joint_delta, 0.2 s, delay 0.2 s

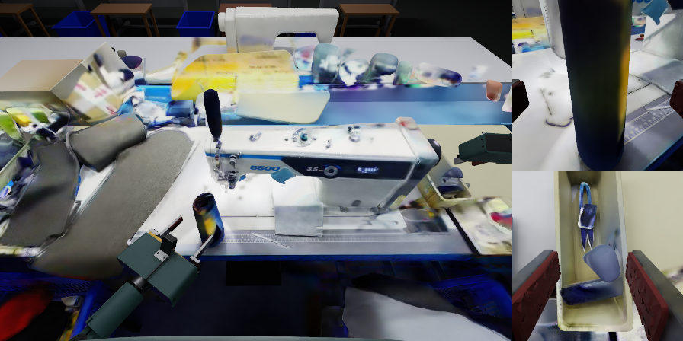R joints 151 -45 50 86 50 -86 -152, 612 -575 161, 46 -3 -89, -8 -100 -1, 38. L joints -59 -74 144 -126 82 23 -63, 421 152 117, 84 -51 -16, -52 -86 0, 86. Base. Camera 161 2 656, 64 0 -77, 1 -100 0

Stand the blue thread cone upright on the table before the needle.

L559516486462537481489499 B500500500
